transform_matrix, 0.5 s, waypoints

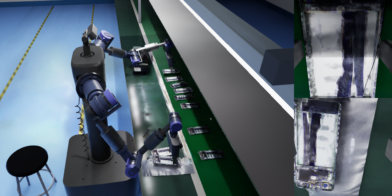R 418 -480 102, 3 -1 -100, 0 -100 1, 90. L 671 717 45, 16 0 -99, -1 -100 0, 77. Camera 110 -1553 1289, 12 82 -56, 99 -14 0
right matrix: 1.000 -0.002 0.026 0.418 -0.002 -1.000 -0.012 -0.480 0.026 0.012 -1.000 0.102; gripper: 0.090
left matrix: 0.986 -0.007 0.164 0.671 -0.007 -1.000 0.003 0.717 0.164 -0.004 -0.987 0.045; gripper: 0.077

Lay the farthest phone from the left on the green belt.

right matrix: 1.000 -0.002 0.026 0.418 -0.002 -1.000 -0.013 -0.480 0.026 0.013 -1.000 0.103
left matrix: 0.986 -0.008 0.165 0.673 -0.008 -1.000 0.002 0.716 0.165 -0.003 -0.986 0.024; gripper: 0.066
